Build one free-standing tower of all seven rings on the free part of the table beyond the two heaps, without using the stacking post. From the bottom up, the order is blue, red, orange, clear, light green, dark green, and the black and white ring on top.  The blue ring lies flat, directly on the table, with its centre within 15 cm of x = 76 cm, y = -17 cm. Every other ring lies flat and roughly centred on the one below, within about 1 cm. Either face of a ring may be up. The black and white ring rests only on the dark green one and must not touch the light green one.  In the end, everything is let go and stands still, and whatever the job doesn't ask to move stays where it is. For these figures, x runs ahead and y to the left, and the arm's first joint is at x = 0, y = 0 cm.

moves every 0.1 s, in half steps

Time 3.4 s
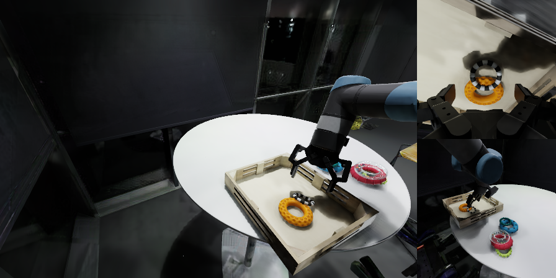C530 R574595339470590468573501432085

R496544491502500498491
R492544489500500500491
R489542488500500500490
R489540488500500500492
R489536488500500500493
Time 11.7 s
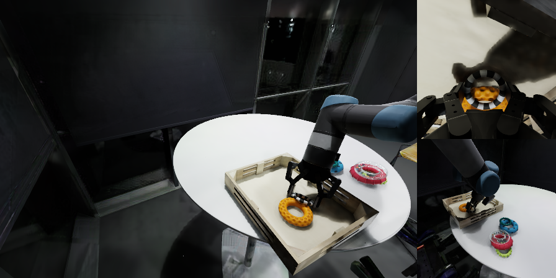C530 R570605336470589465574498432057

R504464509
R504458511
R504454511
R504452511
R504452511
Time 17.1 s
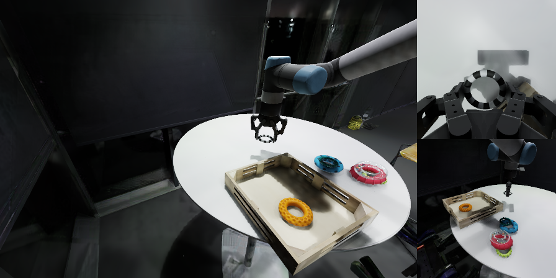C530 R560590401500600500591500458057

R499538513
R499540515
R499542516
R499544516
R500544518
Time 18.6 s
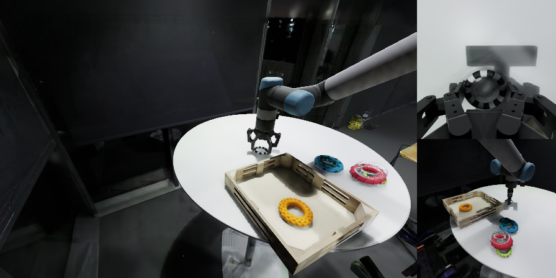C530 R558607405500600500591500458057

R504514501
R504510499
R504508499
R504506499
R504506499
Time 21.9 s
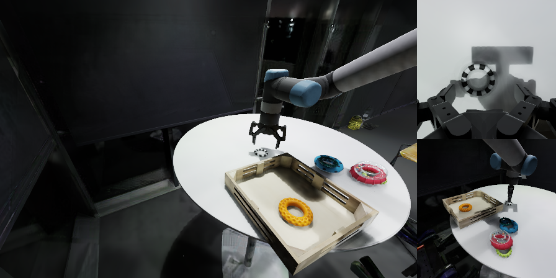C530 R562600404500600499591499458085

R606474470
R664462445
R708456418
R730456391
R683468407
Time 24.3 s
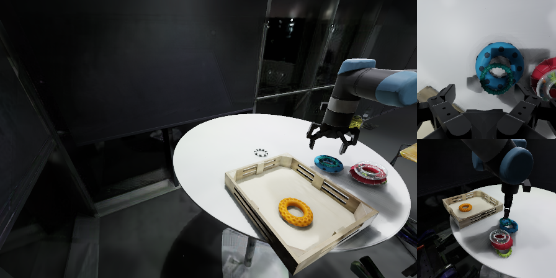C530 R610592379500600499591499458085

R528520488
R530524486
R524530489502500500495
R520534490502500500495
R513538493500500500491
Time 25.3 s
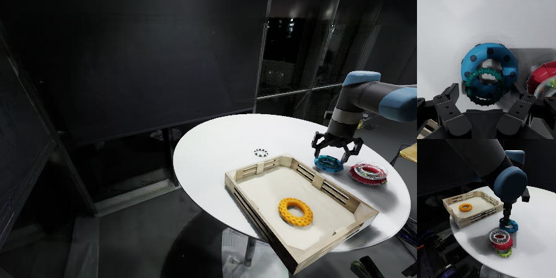C530 R614601377500600500591500458075

R500520498
R500516498
R500512498
R500508498
R500506498500500500494
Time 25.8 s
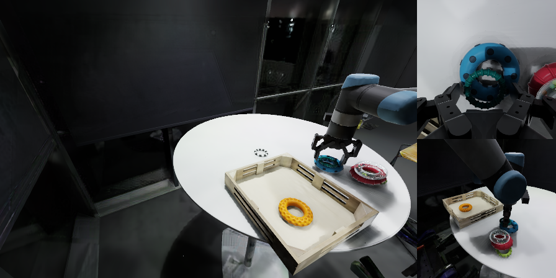C530 R614602377500600500591500458073

R500504498500500500494
R500502498500500500491
hold
R500500498500500500491
R500498500500500500494
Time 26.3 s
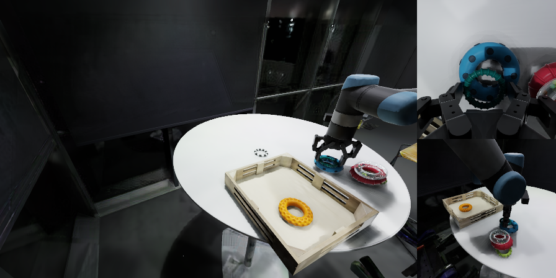C530 R614603377500600500591500458064

R500496500500500500492
R500494500500500500493
R500492500500500500460
R500492500500500500460
R500486500500500500460
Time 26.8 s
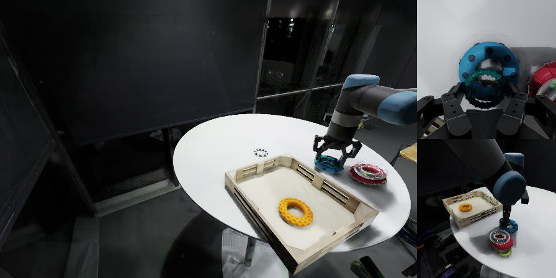C530 R614602377500600500591499458060

R498478502500500500460
R501468504
R501460506
R508456507
R512456510
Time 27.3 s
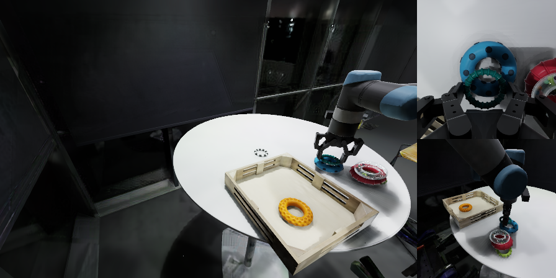C530 R615599376501600499591499458060

R515462511
R517466511
R513474512
R510480510
R506484509
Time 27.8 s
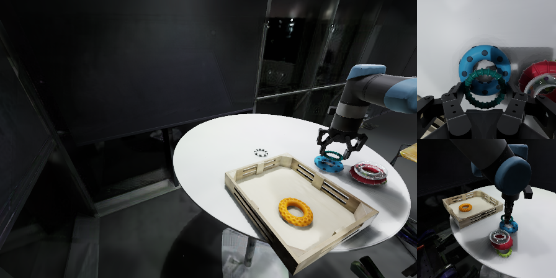C530 R617596377501600499591499458060

R504488507
R503488505
R501490506
R501490504
R501494504
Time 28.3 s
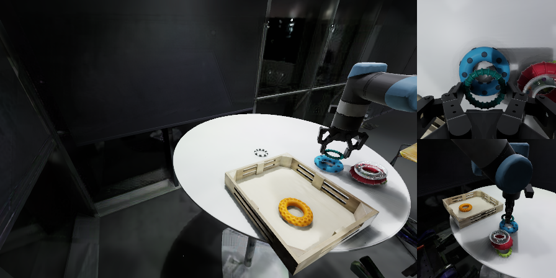C530 R617594378500600499591499458060

R500496502
hold
hold
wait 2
R534512517
R611532552
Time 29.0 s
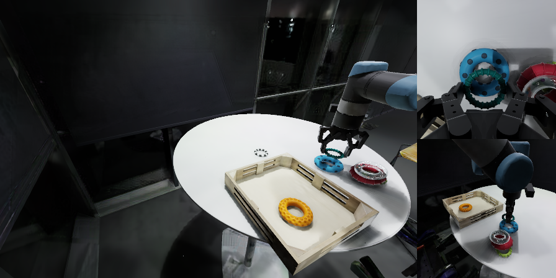C530 R618594379500600500591500458060

R691552581
R712558584
R673548564
R616534539
R565522519
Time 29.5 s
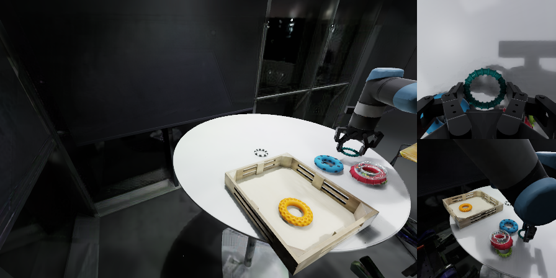C530 R643600389500600500591500458060

R533512510
R515508503
R504506501
hold
R496502499
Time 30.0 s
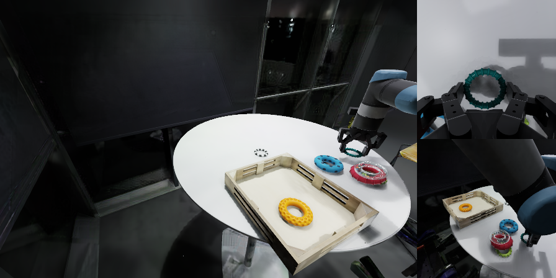C530 R646602390500600500591499458060

R494500499
R496498499
R496498499
R496498499
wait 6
R509502502
R515506505
R522512510
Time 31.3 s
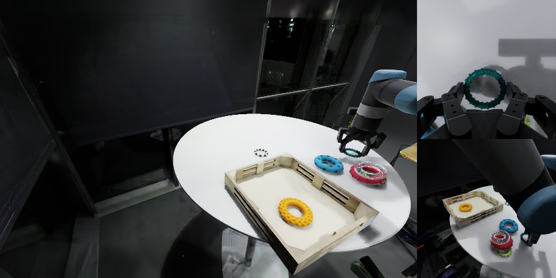C530 R646602390500600500591499458060

R529518512
R529528512
R527536511
R520536508
R513536505
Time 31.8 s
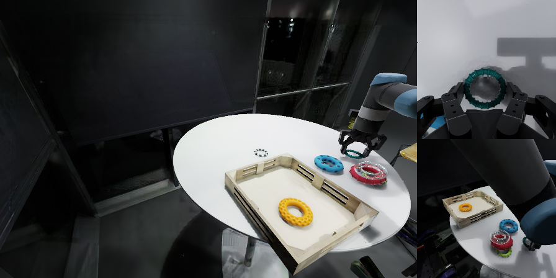C530 R650605391500600500591500458060

R509530504
R506526501
R504522499
R504518499
R504514497
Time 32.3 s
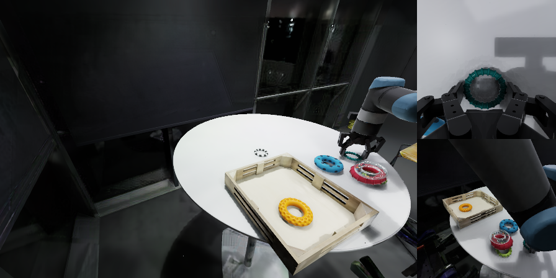C530 R650608392501600500591500458060

R504512497
R504510497
R502510498
R502508498498500500514
R502506498500500500509
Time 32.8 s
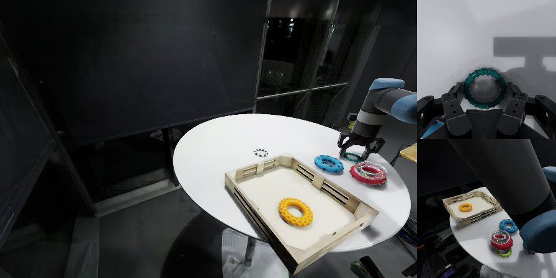C530 R650609392500600500591500458060

R502502500500500500517
R500498500500500500517
R500488500500500500517
R500480500500500500506
R498468500
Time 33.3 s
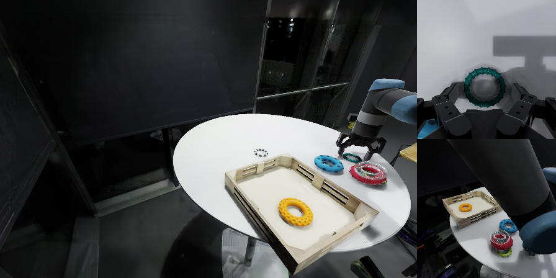C530 R651609391500600499591499458077

R496458501
R490452502
R484450501
R482456502502500500468
R482462502502500500468
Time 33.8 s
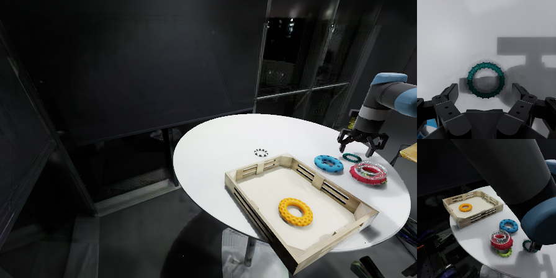C530 R649604391500600499591499458077

R484470503502500500468
R487476505
R491482504502500500476
R493484506502500500490
R495488505
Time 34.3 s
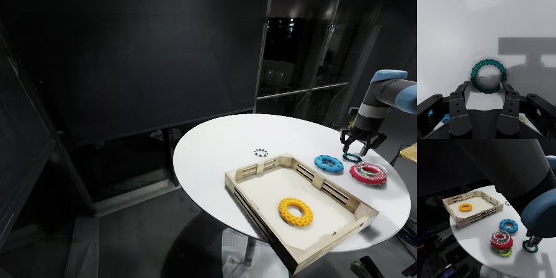C530 R648602390500600499591499458045

R495488505
R497490505
R496492503
R498496502
hold
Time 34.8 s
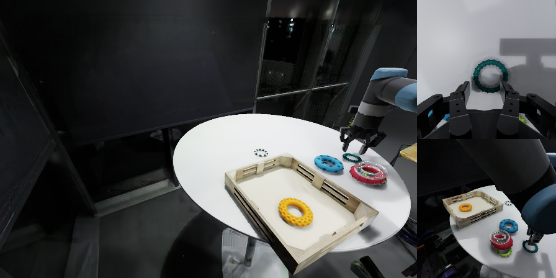C530 R647600391500600500591500458045

hold
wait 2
R458496493
R365480471
R276466443
R295468447
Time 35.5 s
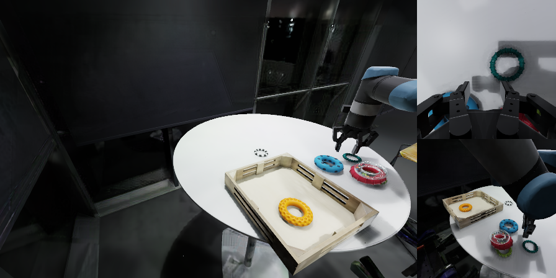C530 R635598389500600500591500458045

R303470439
R368480454
R415488467
R455494481
R477498488
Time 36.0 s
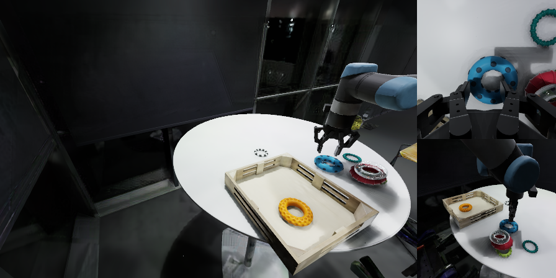C530 R615595383500600500591500458045

R491500494
R495500495
hold
hold
hold
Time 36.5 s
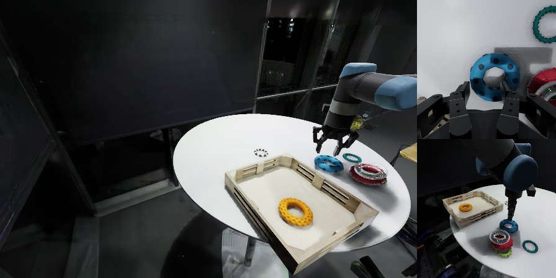C530 R614595382500600500591500458045

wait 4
R496504503
R491508506
R486516509
R480522510
R480530510
R480534510
R486540509
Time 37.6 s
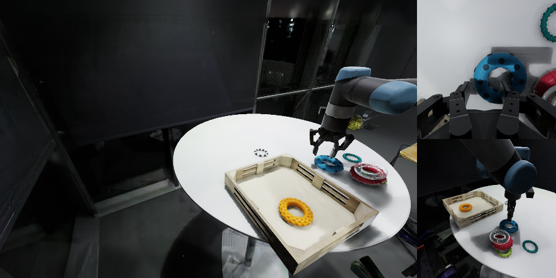C530 R611598383501600500591499458045

R489542508
R493544506
R495544505
R496542503
R498538500
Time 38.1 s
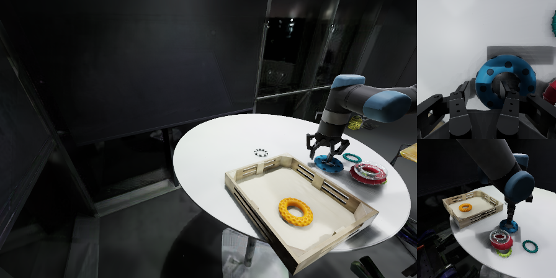C530 R611604384500600500591500458045

R498532500500500500494
R498528500500500500494
R498520500500500500492
R498516498
R498510498498500500493
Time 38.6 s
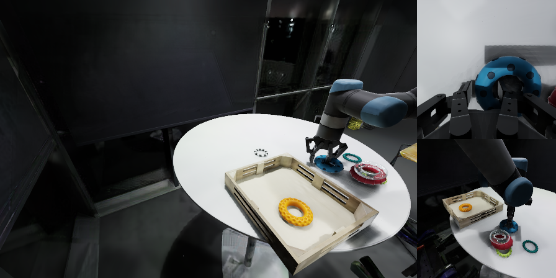C530 R611607384500600500591500458038

R498508498
R498506498498500500495
R498504500
R498502500500500500494
hold
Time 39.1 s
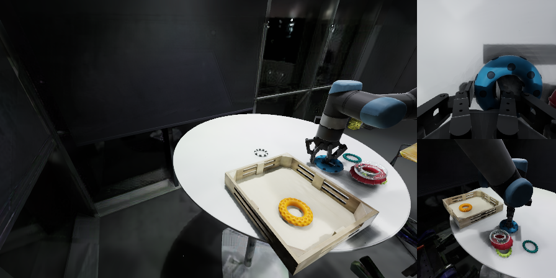C530 R610608384500600499591499458033

R498498502500500500493
R500496502500500502494
R500494502500500502491
R500494500500500500493
R502492500500500500472
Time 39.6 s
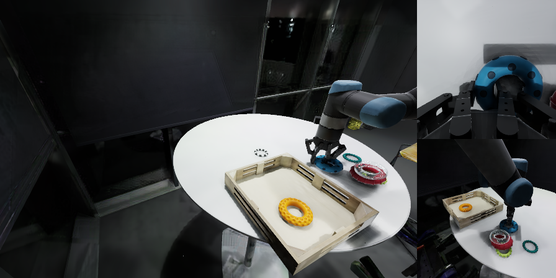C530 R610608384500600499591500458027

R502492500500500500473
R502484502502500500473
R502478502502500500473
R501468504
R501460504
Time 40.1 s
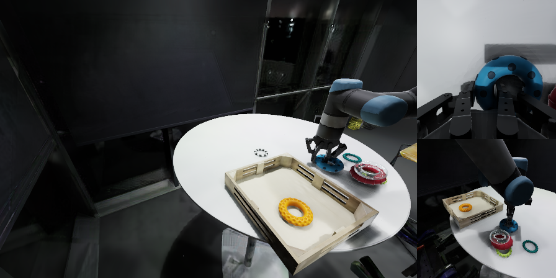C530 R610606383500600499591500458027

R500458510
R499456516
R500462518
R498468519
R499474516
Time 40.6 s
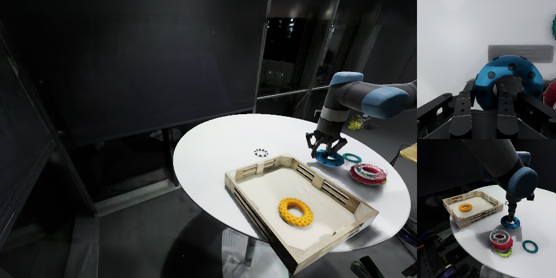C530 R610601385500600499591500458027

R500480512
R500486508
R501488506
R501490504
R500492502
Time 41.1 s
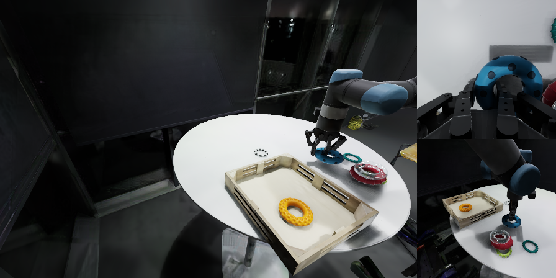C530 R610600387500600500591500458027

R500494502
hold
hold
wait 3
R498502511
R493500544
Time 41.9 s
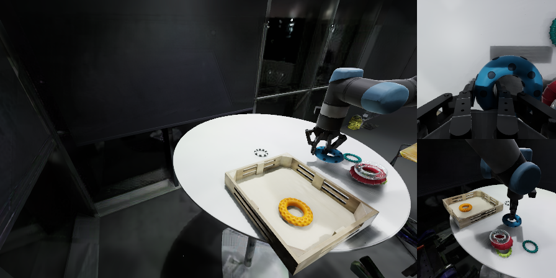C530 R610599387500600500591500458027

R486500589
R477500636
R470504672
R464506691
R464510689
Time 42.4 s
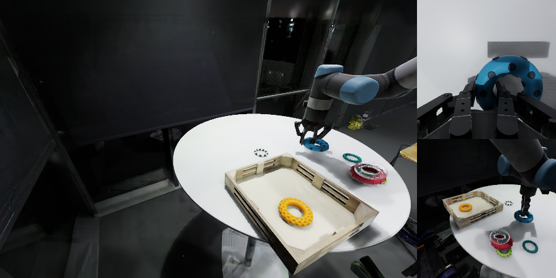C530 R606598408500600500591500458027

R466514671
R474514630
R483514585
R490512549
R495510524
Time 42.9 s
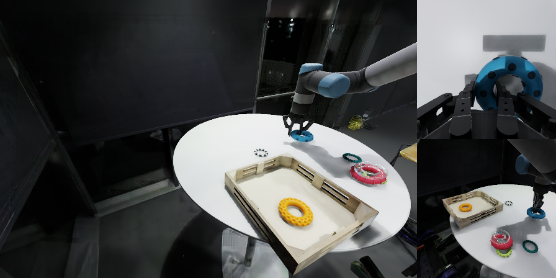C530 R603599426500600501591500458027

R498510511
R498508502
R500508500
R500508498
R500506498
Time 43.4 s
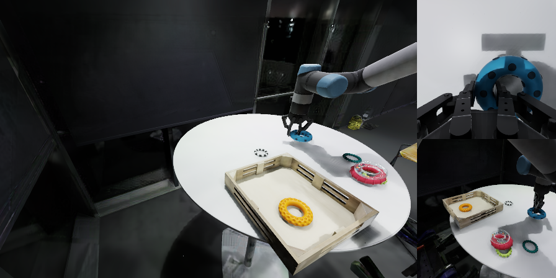C530 R602599427500600500591500458027

R500504498
hold
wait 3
R499502506
R497504515
R495510524
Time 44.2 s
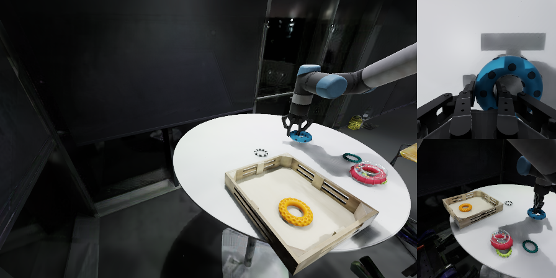C530 R602600428500600500591500458027

R494516530
R494524528
R495530526
R497530517
R499530513
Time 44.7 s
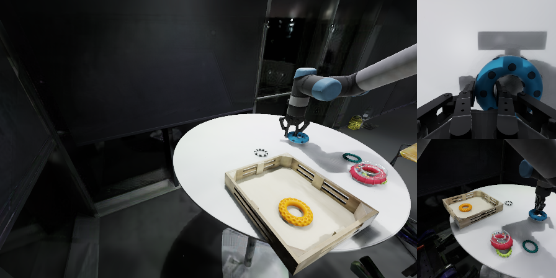C530 R601604431500600500591500458027

R500524508
R499520504
R499514504
R498510502
R500506502
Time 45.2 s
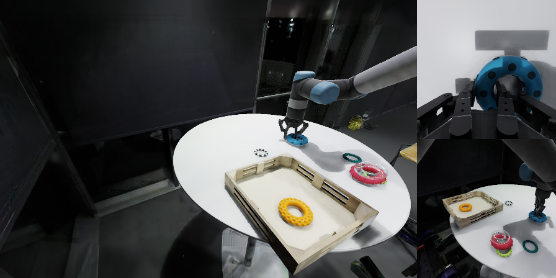C530 R601607432500600500591500458027

R500504502
hold
hold
R500502502500500500514
R500502500500500500509
R500500500500500500517
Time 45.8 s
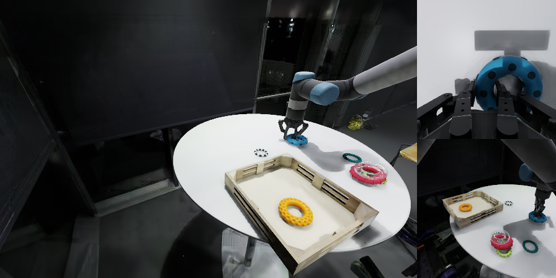C530 R601607432500600500591500458027

R500496500500500500517
R500488500500500500517
R500480500500500500506
R500470500
R500458502
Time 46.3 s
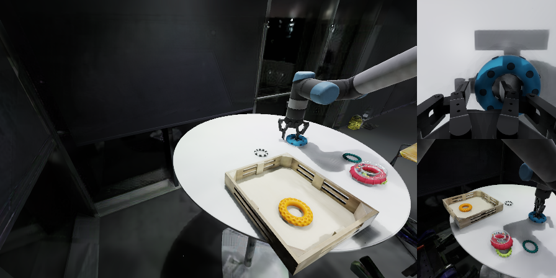C530 R601606431500600499591499458044

R500450500
R502446500
R505446495
R508446490
R508454488
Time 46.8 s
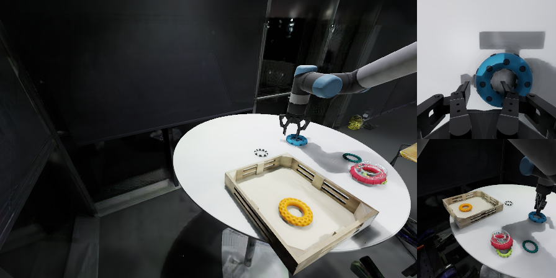C530 R602600431500600499591499458044

R509462486
R508470488
R508478490
R507484494
R505488497
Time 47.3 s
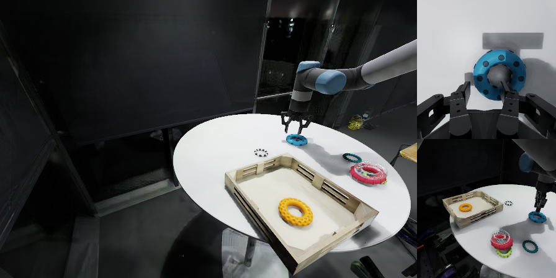C530 R602597429500600500591500458044

R505490497
R504490499
R504492499
R502494500
hold
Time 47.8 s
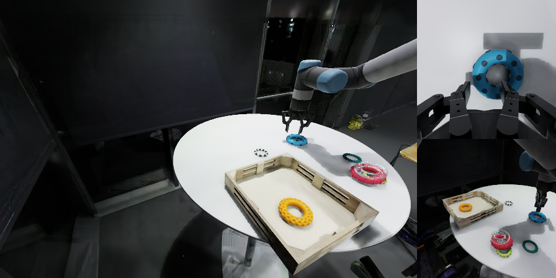C530 R603596429500600500591500458044

hold
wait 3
R505498493
R523488473500500498500
R547474439501500494500
R575458401500500490500
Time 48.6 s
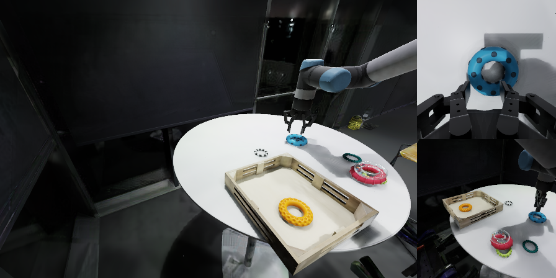C530 R605594426501600500591499458044

R601446358499500486500
R621440317499500484500
R632442282498500480500
R604458323499500484500
R603466307499500484500
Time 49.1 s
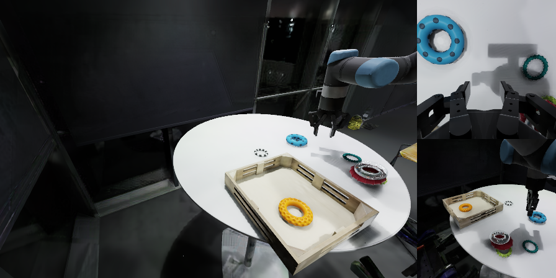C530 R622586400509600499590491458044

R599476298499500484500
R599484281498500482500
R593492280498500482500
R580500304499500484500
R558504347498500488500
